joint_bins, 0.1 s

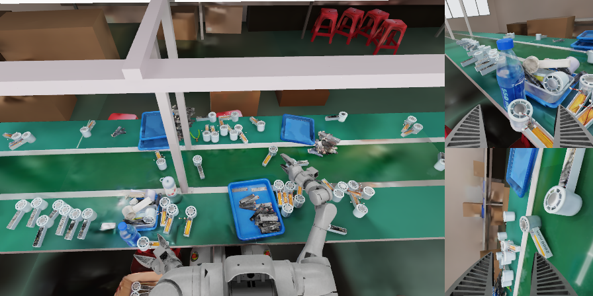R joints -65 -8 28 -106 117 -40 -54, 663 -301 153, 88 29 -38, -36 -12 -93, 64. L joints 151 -8 14 -161 1 12 46, 211 412 115, 57 70 -43, 74 -67 -10, 119. Camera -121 78 1242, 63 -2 -78, -2 -100 1

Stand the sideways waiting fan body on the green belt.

128 128 128 128 128 128 128 139 121 126 119 134 122 130 124 174
